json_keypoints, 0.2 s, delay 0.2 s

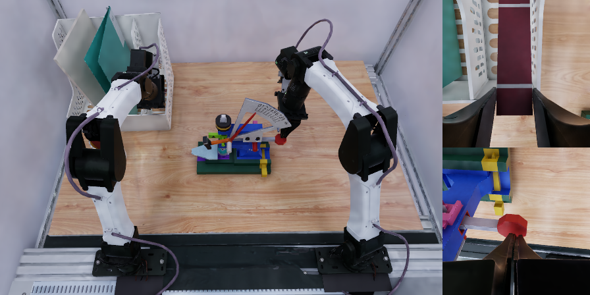R 336 -133 146, -1 14 -99, -2 -99 -14, 0. L 473 264 117, 59 -2 -81, 0 -100 3, 35. Camera -200 51 920, 53 0 -85, -1 -100 -1
{"right": {"points": [337.8, -149.4, 265.0, 336.7, -123.0, 147.5, 336.2, -142.8, 144.8]}, "left": {"points": [402.3, 267.4, 214.0, 472.8, 237.0, 117.7, 472.9, 291.9, 116.1]}}

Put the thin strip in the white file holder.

{"right": {"points": [337.7, -149.2, 265.1, 336.6, -122.7, 147.6, 336.1, -142.5, 144.8]}, "left": {"points": [419.8, 273.4, 200.1, 494.7, 265.0, 106.2, 494.0, 285.0, 106.0]}}
